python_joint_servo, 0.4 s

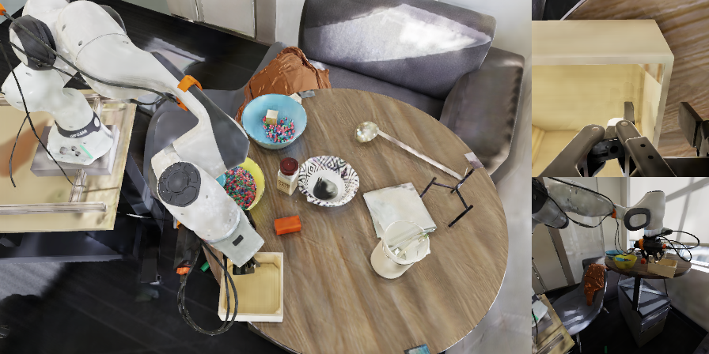R joints -24 34 -30 -78 34 118 -57, 569 -515 40, 31 0 -95, 6 100 2, 44. Camera 584 -793 840, 2 51 -86, 100 -3 0
arm.servo_j([-0.416, 0.592, -0.523, -1.359, 0.586, 2.051, -0.988])
arm.gripper.move(0.044)

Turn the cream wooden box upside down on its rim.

arm.servo_j([-0.413, 0.590, -0.521, -1.370, 0.589, 2.085, -0.993])
arm.gripper.move(0.045)
